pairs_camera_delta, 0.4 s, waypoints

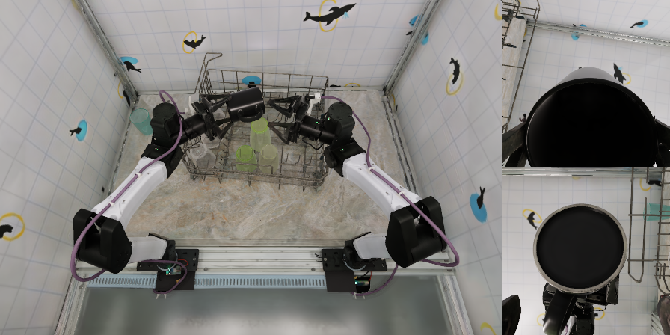R 60 -149 779, -91 -36 22, 3 46 89, 95. L -61 -166 787, 84 -48 25, -10 -60 -79, 79. Camera 954, -4 -49 -87

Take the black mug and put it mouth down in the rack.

R: position x=+0 y=+0 z=+0 grip=+1 | L: position x=+0 y=+2 z=+5 rotation rx=-1.0 ry=-0.6 rz=+0.2 grip=-42
